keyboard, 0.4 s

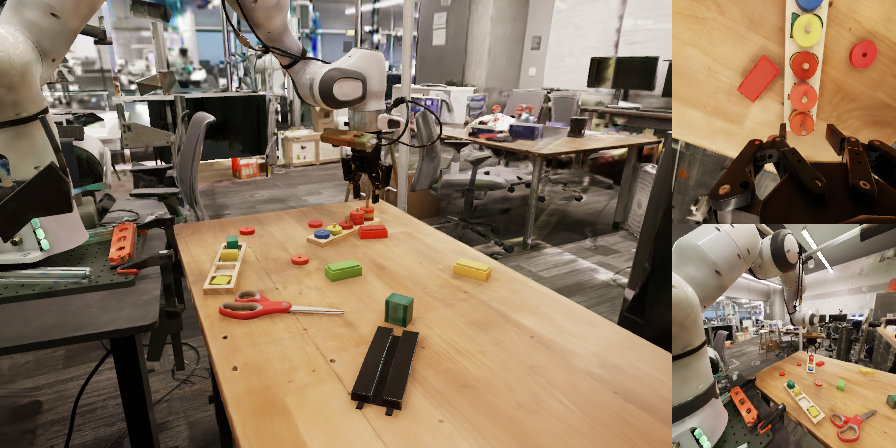R 74 319 1090, 1 100 1, -75 0 66, 51. Camera 389, 0 34 94, 100 0 0

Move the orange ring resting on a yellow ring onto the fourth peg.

> x1
